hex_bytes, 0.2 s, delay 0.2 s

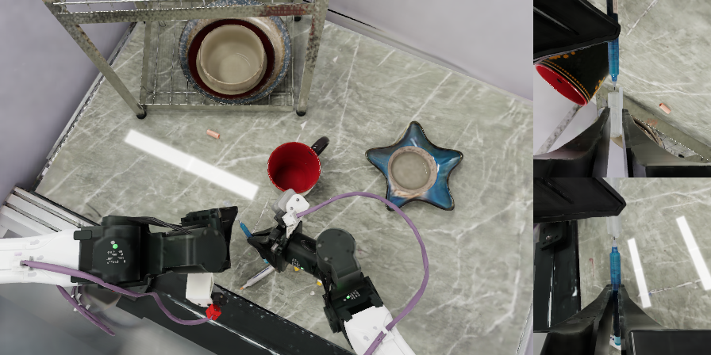R -33 669 38, -85 29 44, 53 39 76, 8. L -76 628 74, 50 84 20, -85 52 -5, 13. Camera 777, -1 97 23, 100 1 0

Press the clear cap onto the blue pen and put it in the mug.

85D81282A800800800FFF81180C8007FD81C805FFF
